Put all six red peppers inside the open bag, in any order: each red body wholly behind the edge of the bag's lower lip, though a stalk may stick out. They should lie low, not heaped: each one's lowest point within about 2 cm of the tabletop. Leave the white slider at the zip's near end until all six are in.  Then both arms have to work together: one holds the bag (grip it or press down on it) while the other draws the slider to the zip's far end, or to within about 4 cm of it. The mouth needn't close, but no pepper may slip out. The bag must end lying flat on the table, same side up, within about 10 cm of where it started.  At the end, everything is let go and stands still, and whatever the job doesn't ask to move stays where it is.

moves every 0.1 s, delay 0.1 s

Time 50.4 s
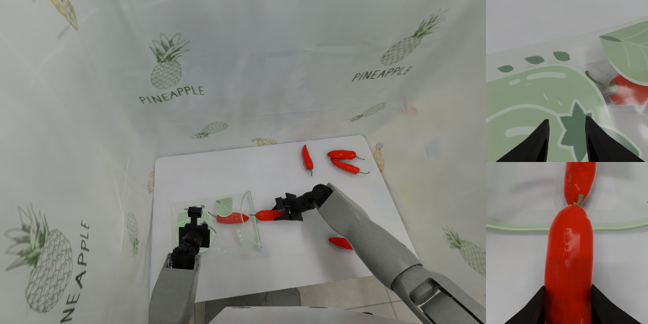C563 R528733311430570488484500599035e600645227 L461725301505577564600500492031e457643165 E500562

R459502495 L500505495
R462502494 L499505495
R463502493 L499505495
R462501493 L499505495
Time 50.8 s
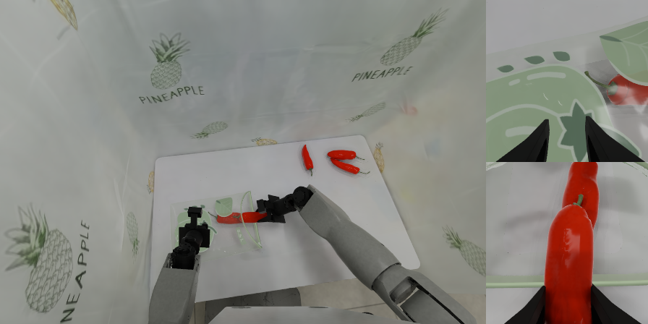C563 R512734309429570488484500599035e591647228 L461725301505577564600500492031e457643165 E500562

R461501493 L499505495
R463504494 L500505495
R466506495 L500505495
R475507496 L499504496
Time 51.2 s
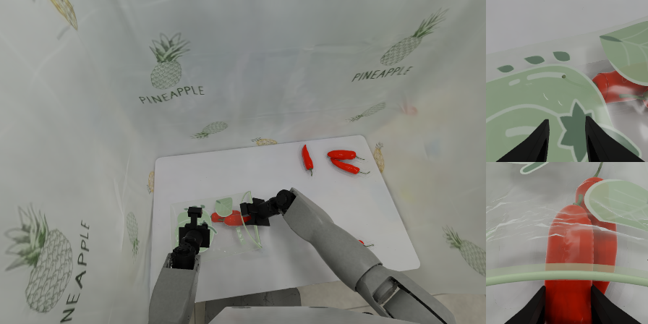C563 R498735307429570488483500599035e584648228 L461725301505577564600500492031e457643165 E500562

R482507497 L499503497
R492505499 L500503497
R498502500 L500503496
L500503496
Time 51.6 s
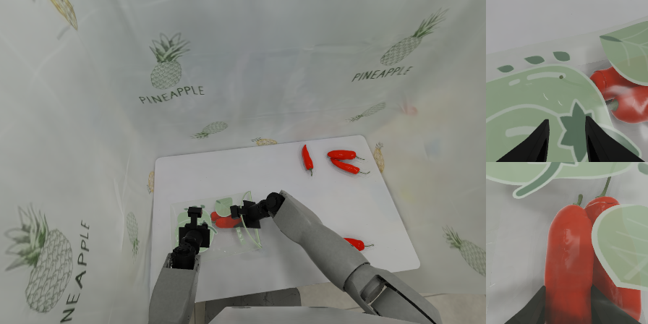C563 R491737305429569487483501599035e579649229 L461725301505577564600500492031e457643165 E500562

L500503497
L500503497
L499503497
L500503497
L500503496
L500503496
L500503496
L499503496
L499503497
L500503496
R500501500500500501515 L500503497
R500501500500500501515 L499503496
R500500500500500500513 L500503497
L500503496
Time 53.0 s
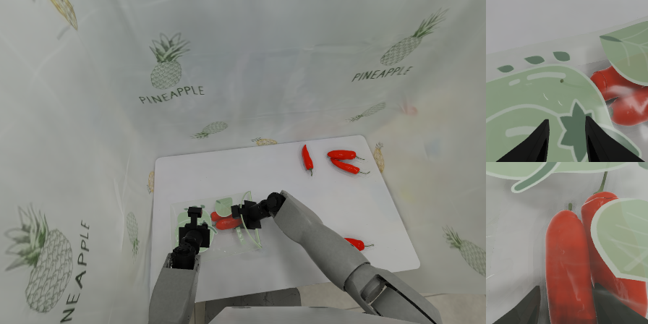C563 R492737305429569487483501599047e579649229 L461725301505577564600500492031e457643165 E500562

L500503496
L499503496
L500503496
R510496502 L500503496
R520491503 L500503496
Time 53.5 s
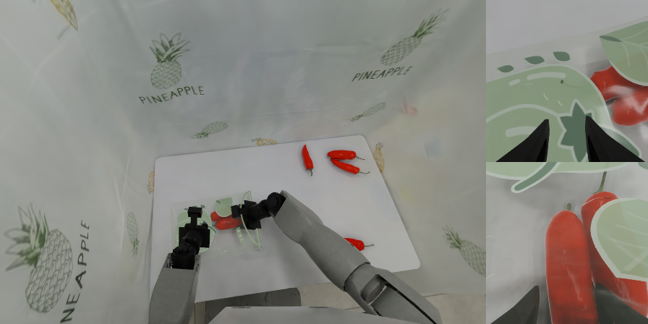C563 R492737305429569487483501599047e579649229 L461725301505577564600500492031e457643165 E500562

R535486506 L500503496
R544485507 L499503497
R547485505 L499503496
R546486503 L500503497
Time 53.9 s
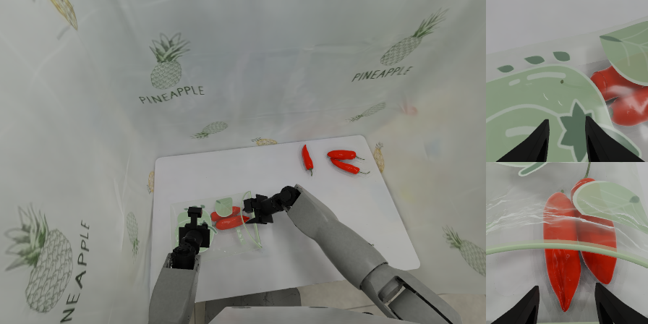C563 R505730310429569488484500599047e588647228 L461725301505577564600500492031e457643165 E500562

R547487507500502498500 L500503496
R549488512500503497500 L500503496
R554493520500506495500 L500503496
R557497526501508493500 L499503497
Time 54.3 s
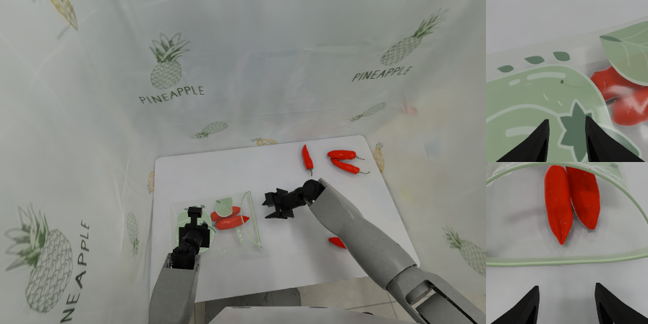C563 R523725314430571491487500599047e600645227 L461725301505577564600500492031e457643165 E500562

R558501530501510491500 L500503497
R558502531500511491500 L500503496
R557500535500511491500 L500503496
R558501535500511491500 L499503497
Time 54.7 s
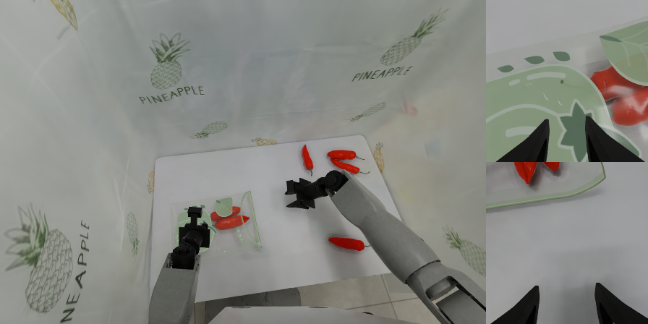C563 R545725325438578500501501600047e608642229 L461725301505577564600500492031e457643165 E500562

R559501534499511491500 L499503497
R559501534499511491500 L500503496
R558501534499511491500 L500503496
R557500535499511491500 L499503496
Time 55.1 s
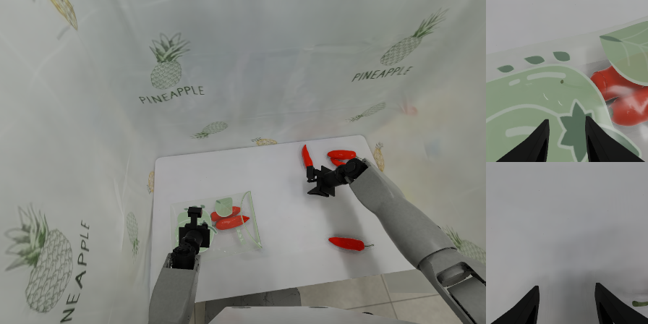C563 R568725339449585508517501599047e612638235 L461725301505577564600500492031e457643165 E500562

R558500535498511491500 L499503496
R558499535498511491500 L500503497
R558498536497511491500 L500503497
R557498537497511492500 L500503497
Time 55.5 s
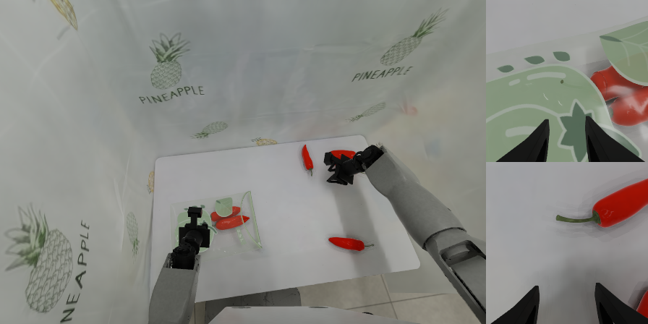C563 R591726352462592512532501595047e613633246 L461725301505577564600500492031e457643165 E500562

R550498534498510493500 L499503496
R541497531498509494500 L500503496
R528498522498507496500 L500503496
R518499517498505497500 L499503496
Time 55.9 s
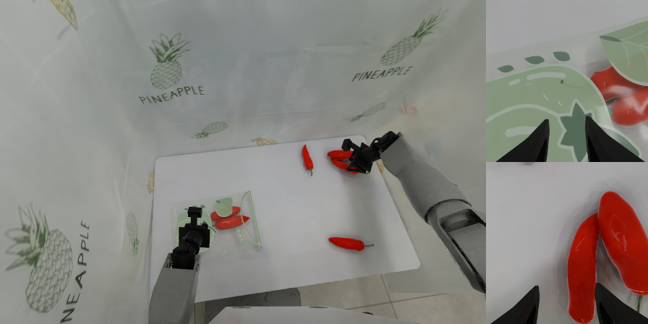C563 R613726364473595513545501589047e611627260 L461725301505577564600500492031e457643165 E500562

R508499510 L500503497
R500502502 L500503497
R499501499 L500503497
L499503497
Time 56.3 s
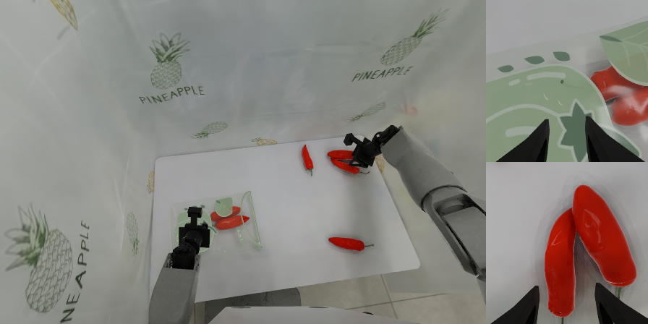C563 R615725368475596513548500588047e608624266 L461725301505577564600500492031e457643165 E500562

R500502498 L499503496
R500502499 L500503496
L500503496
L500503497
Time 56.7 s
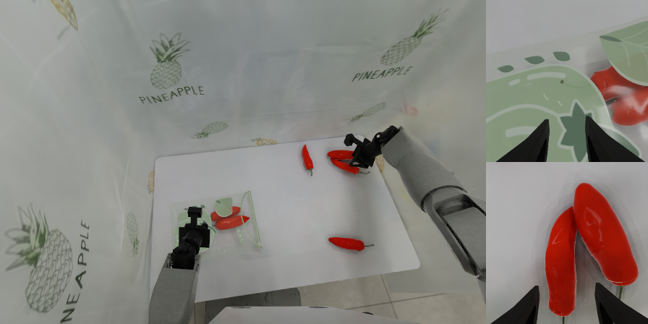C563 R616725367476596513548500588047e608624266 L461725301505577564600500492031e457643165 E500562

L500503497
L500503496
L500503496
L499503497
L499503496
R507505493500509500515 L500503496
R514509488500519500515 L500503496
R515524482499516500508 L500503497
R513536481498509500500 L499503497
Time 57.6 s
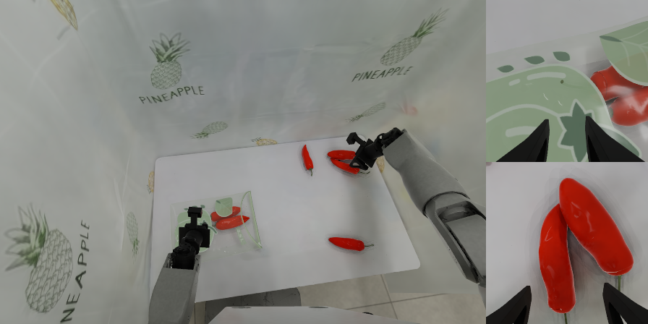C563 R617725368477596518559499581061e609626263 L461725301505577564600500492031e457643165 E500562

R506532489499505500500 L500503496
R498522498 L499503497
R492509508 L499503496
R493503510 L500503496
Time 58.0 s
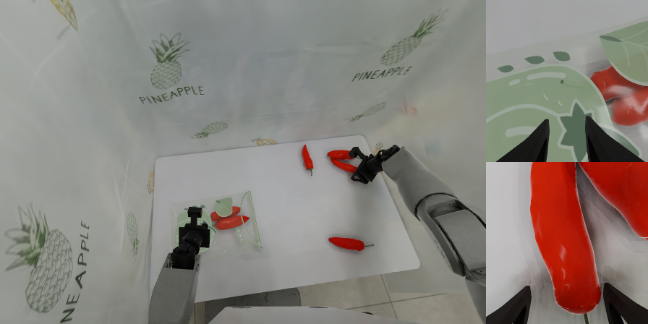C563 R623740360479596517566501575062e603625267 L461725301505577564600500492031e457643165 E500562

R497501506 L500503496
R499500502 L500503497
L499503497
L500503497
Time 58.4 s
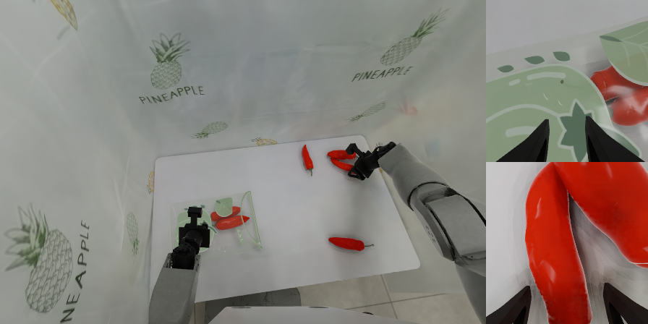C563 R621739363478596519566500575062e600623272 L461725301505577564600500492031e457643165 E500562

R500501498 L500503497
L500503497
Re499499502 L500503496
Re498498504 L499503496
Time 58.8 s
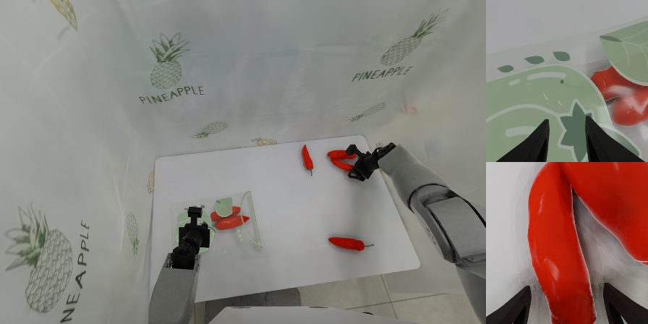C563 R621740362479596518566500575062e600623271 L461725301505577564600500492031e457643165 E500562

R497501501e499498504 L500503497
R497501500e499498503 L500503497
L500503496
R502499501 L500503496
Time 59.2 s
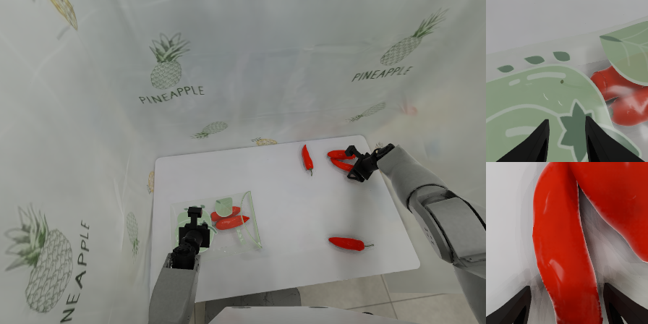C563 R621740362479596518566501576062e599623271 L461725301505577564600500492031e457643165 E500562

L500503497
L499503496
L500503496
L500503497
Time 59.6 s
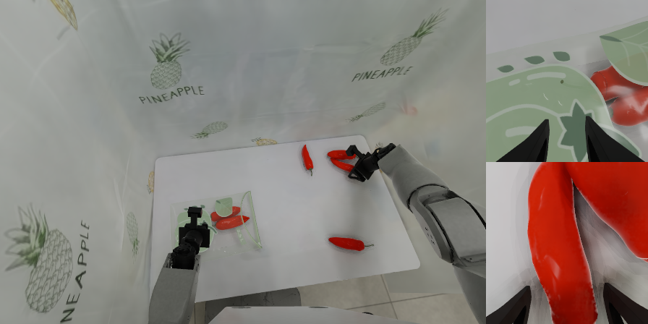C563 R621740362479596518566500575062e599623272 L461725301505577564600500492031e457643165 E500562

R500500500500500500460 L499503496
R500500500500500500460 L499503497
R500501500500500500460 L500503497
R500500500500500500468 L500503497
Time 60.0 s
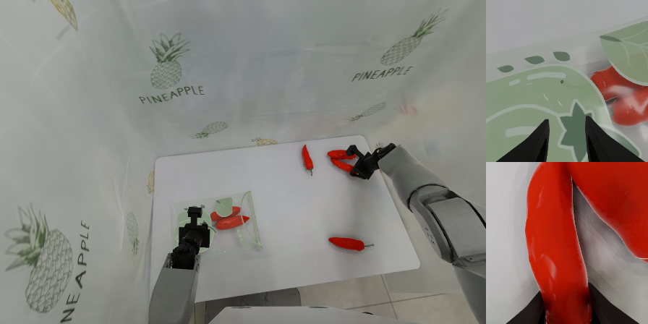C563 R621740362479596518566500575033e599623272 L461725301505577564600500492031e457643165 E500562

R500500500500500500468 L500503496
R501501499500500500468 L500503496
R498494500 L500503496
R497490498 L500503496
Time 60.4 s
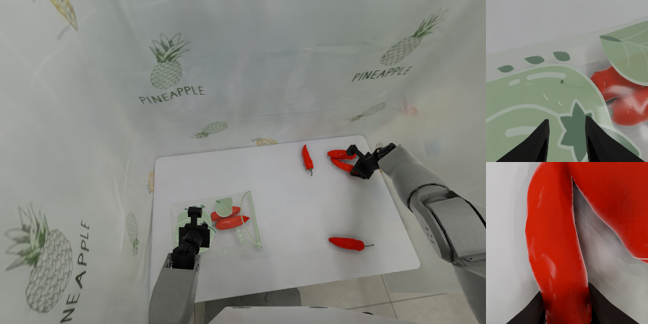C563 R621739363479596518566500575033e600624270 L461725301505577564600500492031e457643165 E500562

R496484494 L500503496
R494481487499499500490 L500503497
R494485486 L500503497
R488478486500497500490 L500503496
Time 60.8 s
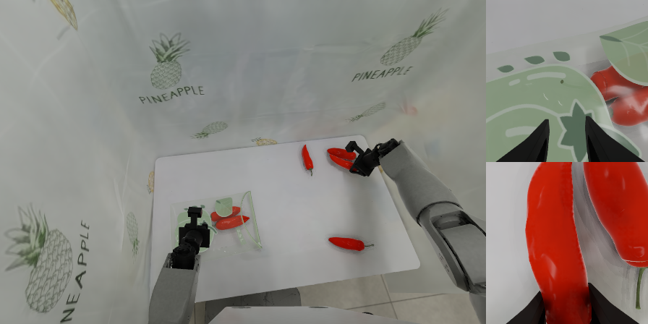C563 R618732361479596518565500576033e607630258 L461725301505577564600500492031e457643165 E500562

R470479478501491501490 L500503496
R454481473502485502490 L499503496
R450497463501483502490 L500503497
R448505459500483502490 L500503497
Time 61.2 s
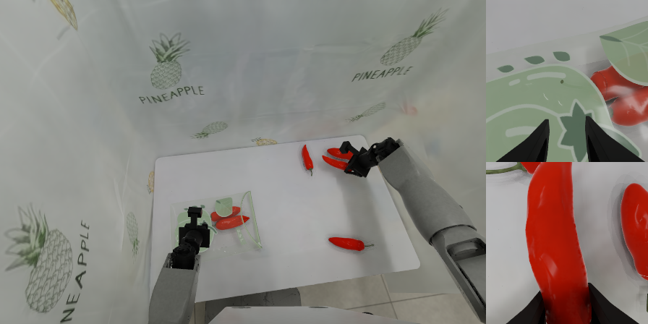C563 R605723355474595517554499584033e614634244 L461725301505577564600500492031e457643165 E500562

R446506460500482502490 L499503496
R445503463501481503490 L500503497
R447501465501481503490 L500503497
R449499467501482503490 L500503497
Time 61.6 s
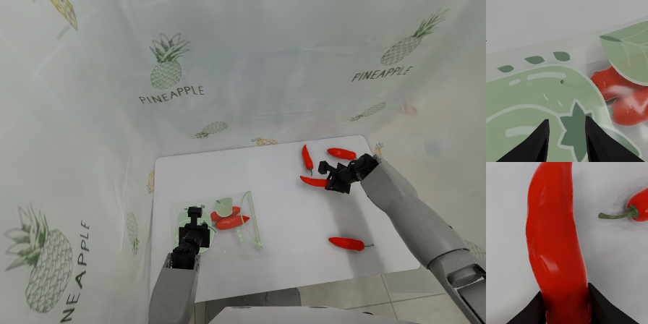C563 R582726338467594509530501595033e615637233 L461725301505577564600500492031e457643165 E500562

R449500467501482502490 L500503496
R448501466500482503490 L500503497
R446502465500482503490 L500503497
R446504466500483503490 L500503496
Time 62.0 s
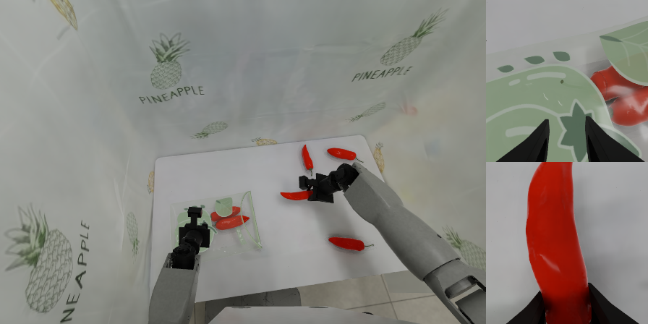C563 R562725326463593502505500600033e614639228 L461725301505577564600500492031e457643165 E500562

R449508471500485503490 L499503496
R454513477499488503490 L500503496
R469515487500493502490 L500503496
R481516494500497501490 L499503497
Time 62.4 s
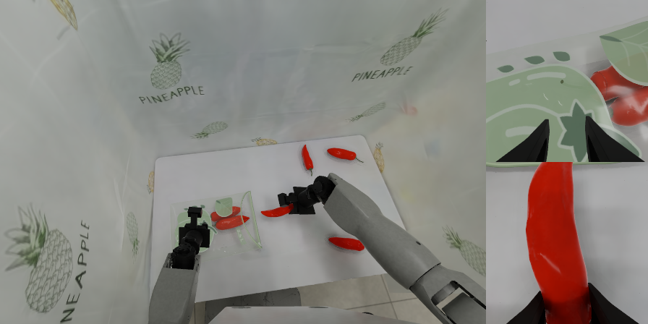C563 R543729314460591494485501599033e610641227 L461725301505577564600500492031e457643165 E500562

R493510499 L500503496
R500503502 L500503497
R501500502 L500503497
L500503496
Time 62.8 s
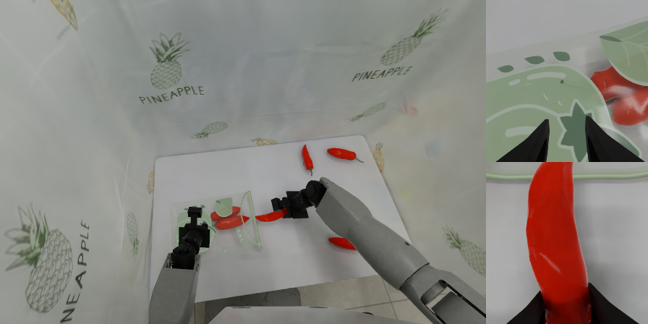C563 R539733313459591492484501599032e606643227 L461725301505577564600500492031e457643165 E500562

L499503497
L500503497
L499503496
L500503497
L500503497
L500503497
L500503496
L500503496
L500503496
R488503498 L499504495
R475505496 L499506495
R462506493 L499506495
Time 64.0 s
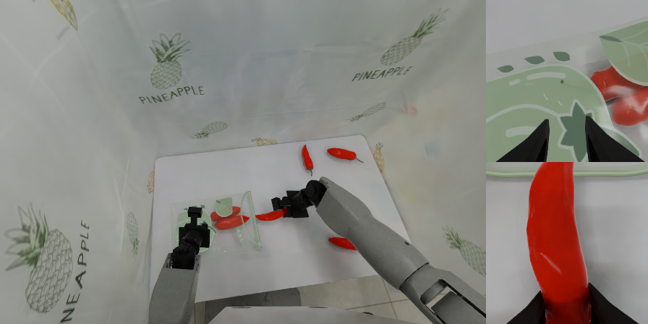C563 R539733313460592493484500599032e605643227 L461725301505577564600500492031e457643165 E500562

R452504491 L500505495
R452502493 L500505495
R455500496 L500505495
R457499496 L499505495
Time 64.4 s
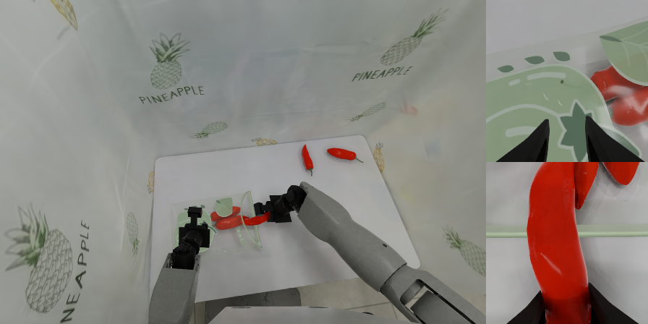C563 R522735310460591492483501599032e596646228 L461725301505577564600500492031e457643165 E500562

R458499495 L499505495
R459502495 L500505495
R461505495 L500505494
R470506497 L500504496
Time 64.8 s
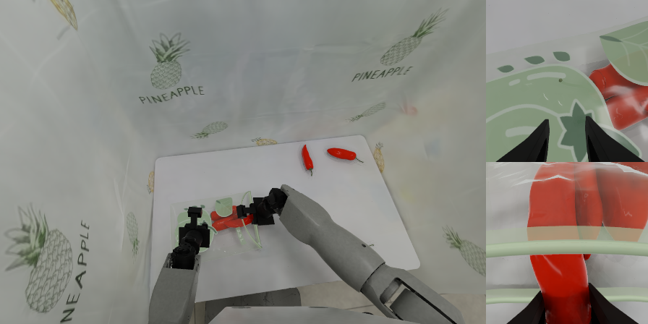C563 R507736308460591493483500599032e587647229 L461725301505577564600500492031e457643165 E500562

R479507498 L499503497
R490504500 L500503496
R498501501 L500503496
R500500501 L500503496
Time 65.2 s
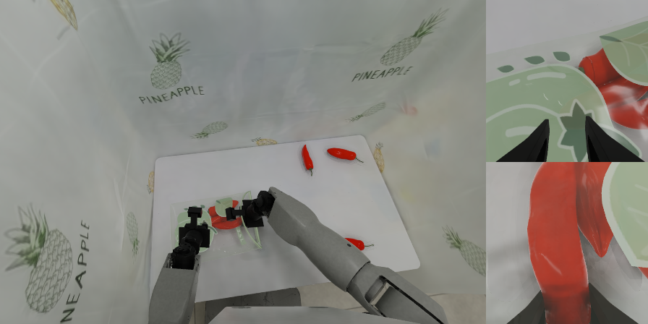C563 R499738306459591492483500599032e581648229 L461725301505577564600500492031e457643165 E500562

L500503496
L500503496
L499503497
L500503496
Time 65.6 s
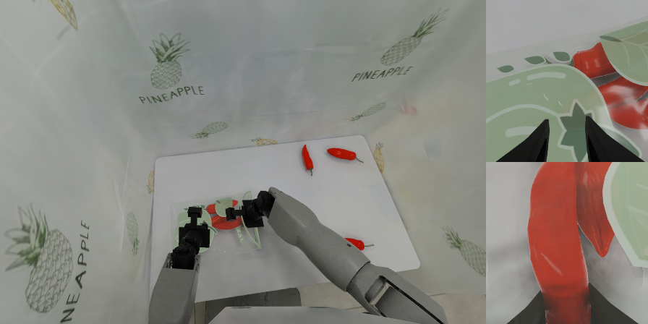C563 R499738306459591492483501599032e581648229 L461725301505577564600500492031e457643165 E500562

L500503496
L499503497
L500503497
L500503497
L500503496
L500503496
R500500500500501500515 L500503496
R501500500500501500515 L500503497
R500500499500500500513 L500503496
L499503496
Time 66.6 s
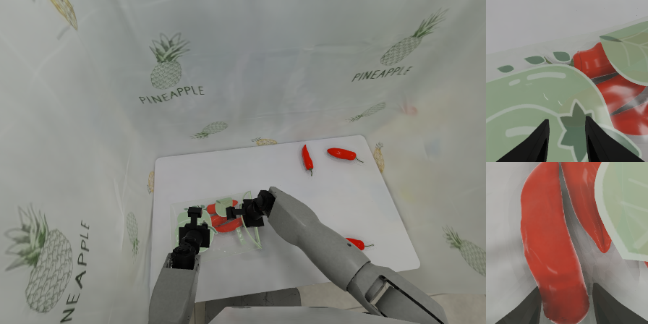C563 R500738307460591493484500599044e581648230 L461725301505577564600500492031e457643165 E500562

L500503496
L500503496
L499503496
R510494501 L500503496
R520488503 L500503496
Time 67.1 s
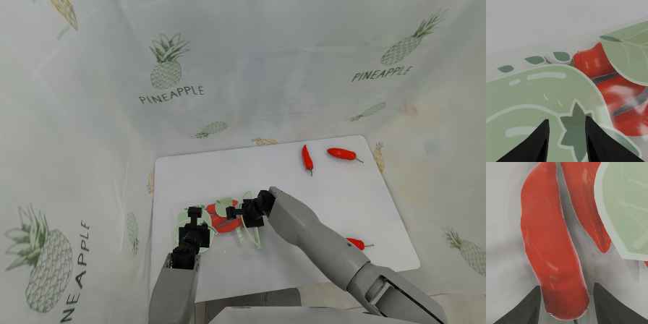C563 R500738307460591493484500599045e583648229 L461725301505577564600500492031e457643165 E500562

R535481506 L500503496
R545478508 L500503497
R551479504 L500503496
R554481500500502499500 L499503496
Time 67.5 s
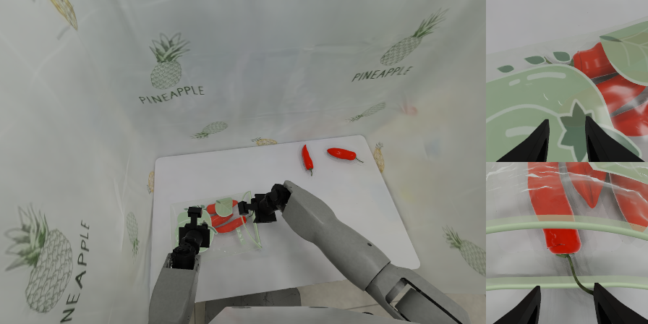C563 R513730310460591494484500599045e593646228 L461725301505577564600500492031e457643165 E500562

R560489490500504499500 L499503497
R565496482499505499500 L500503497
R570503475499506499500 L500503496
R570505473499507499500 L500503496
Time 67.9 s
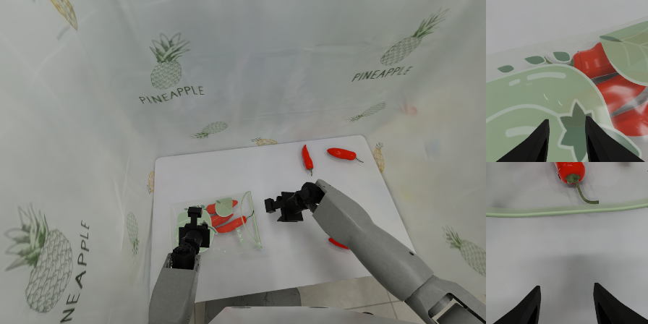C563 R536724308459591497490500600045e609642220 L461725301505577564600500492031e457643165 E500562

R570506472499507499500 L500503496
R568504472499507499500 L500503497
R567504473499507499500 L500503496
R568504473499506499500 L500503496
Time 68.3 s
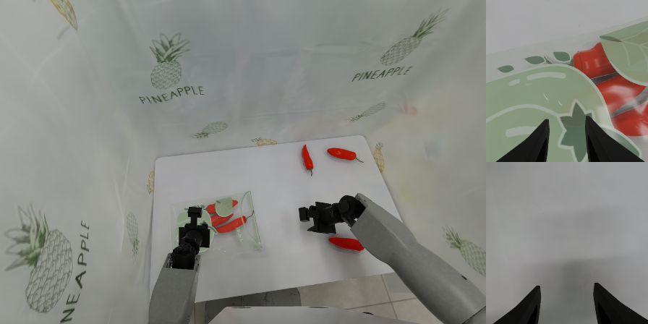C563 R563725300460591501502500600045e625635207 L461725301505577564600500492031e457643165 E500562

R568504472499506499500 L500503496
R568504472499507499500 L500503496
R560504474499506499500 L500503497
R553504476498505499500 L500503496
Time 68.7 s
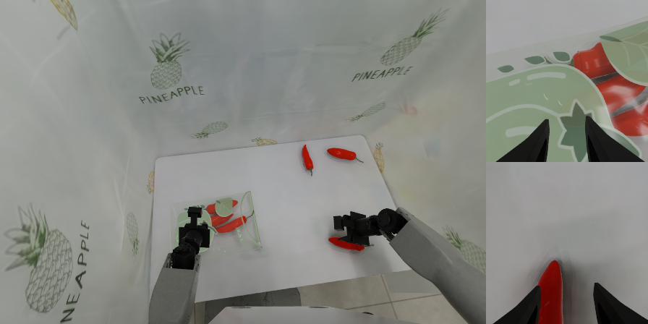C563 R590725292460592506512499599045e637626196 L461725301505577564600500492031e457643165 E500562

R539503482498504499500 L500503496
R529503486499503499500 L500503496
R513502493 L500503496
R504501496 L500503497
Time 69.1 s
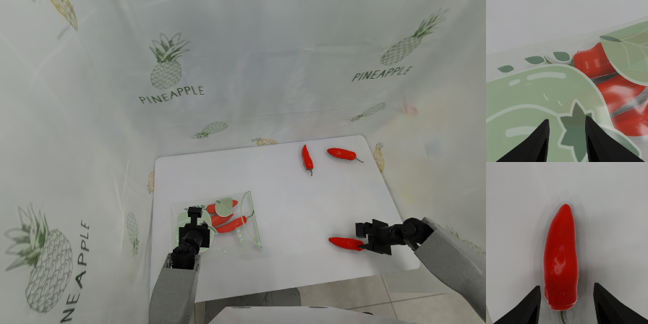C563 R605726286462592506517500599045e643620192 L461725301505577564600500492031e457643165 E500562

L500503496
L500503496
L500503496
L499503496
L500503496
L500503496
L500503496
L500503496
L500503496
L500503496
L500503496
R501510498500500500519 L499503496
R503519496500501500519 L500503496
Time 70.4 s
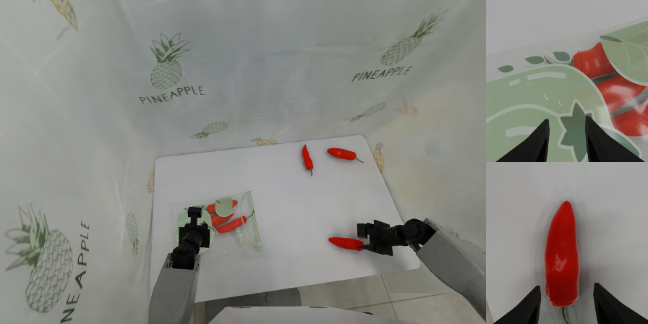C563 R605726286462592507517500599050e643620191 L461725301505577564600500492031e457643165 E500562

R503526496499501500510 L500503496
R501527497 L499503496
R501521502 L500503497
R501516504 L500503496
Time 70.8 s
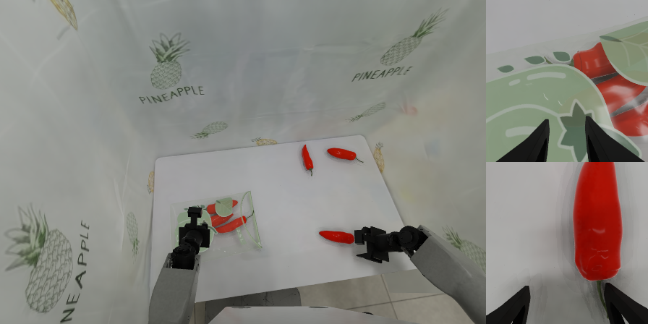C563 R606735282461592505517502598063e640622192 L461725301505577564600500492031e457643165 E500562

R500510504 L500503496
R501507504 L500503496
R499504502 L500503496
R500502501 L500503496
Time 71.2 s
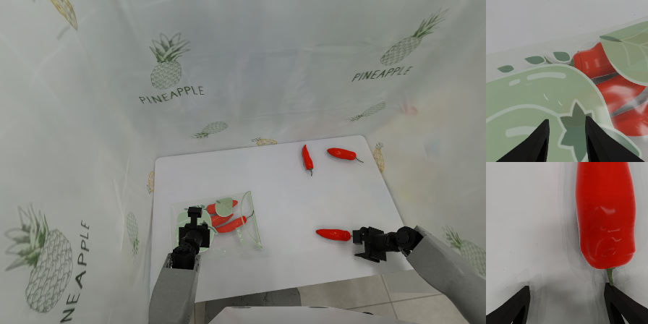C563 R606740283461592506518501598063e638625193 L461725301505577564600500492031e457643165 E500562

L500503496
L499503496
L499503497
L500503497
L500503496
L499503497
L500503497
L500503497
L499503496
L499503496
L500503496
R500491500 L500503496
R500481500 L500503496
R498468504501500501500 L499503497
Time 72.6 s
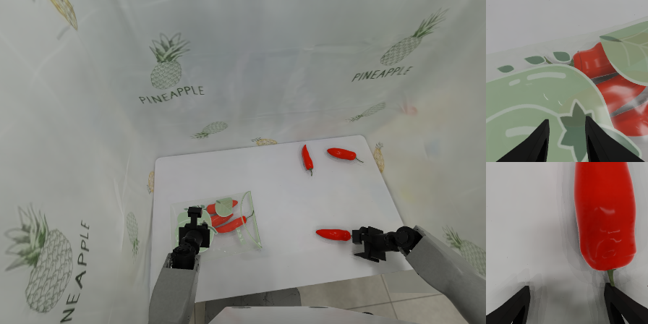C563 R606739284461592507518501598063e638625193 L461725301505577564600500492031e457643165 E500562

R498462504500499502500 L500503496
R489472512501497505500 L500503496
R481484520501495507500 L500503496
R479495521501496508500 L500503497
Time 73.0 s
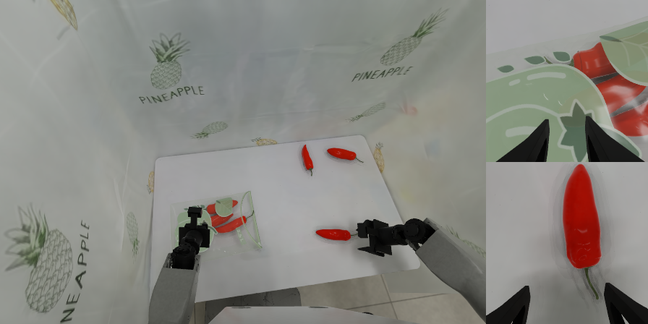C563 R604726288457590506515500599063e642621193 L461725301505577564600500492031e457643165 E500562

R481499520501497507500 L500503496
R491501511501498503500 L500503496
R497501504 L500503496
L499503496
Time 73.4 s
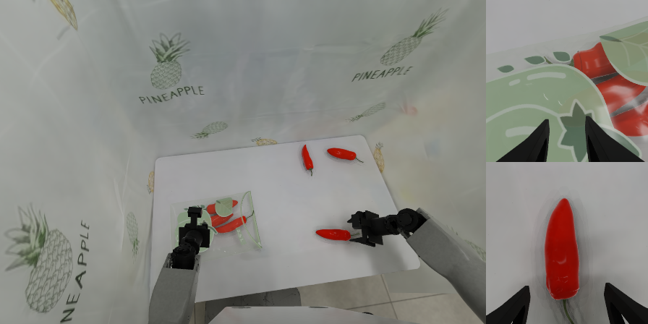C563 R597726294450587506512500599063e639624198 L461725301505577564600500492031e457643165 E500562

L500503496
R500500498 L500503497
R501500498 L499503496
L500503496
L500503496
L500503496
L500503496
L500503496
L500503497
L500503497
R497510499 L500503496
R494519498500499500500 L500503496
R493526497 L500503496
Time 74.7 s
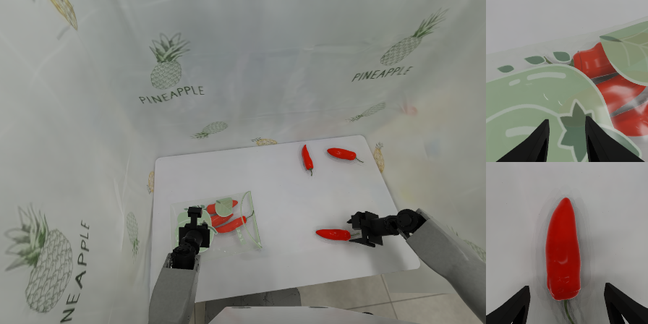C563 R598728293450587505511500599063e638625198 L461725301505577564600500492031e457643165 E500562

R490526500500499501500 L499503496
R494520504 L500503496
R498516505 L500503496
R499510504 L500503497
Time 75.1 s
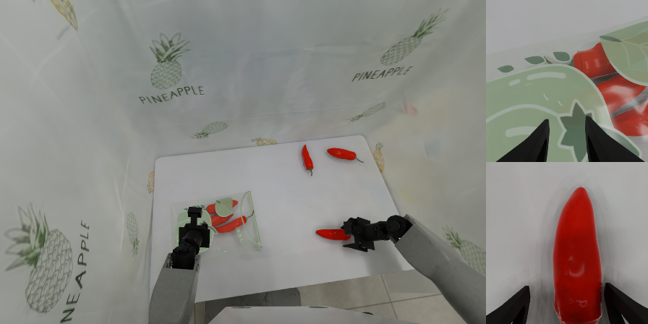C563 R595738291450586504509501600063e633629200 L461725301505577564600500492031e457643165 E500562

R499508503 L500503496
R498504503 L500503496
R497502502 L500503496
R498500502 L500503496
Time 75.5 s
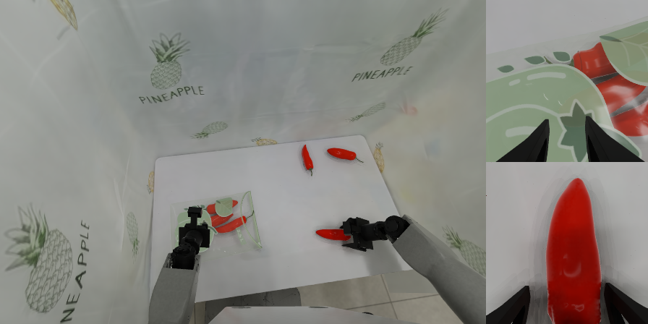C563 R595740292450587504510501600063e632630201 L461725301505577564600501492031e457643165 E500562

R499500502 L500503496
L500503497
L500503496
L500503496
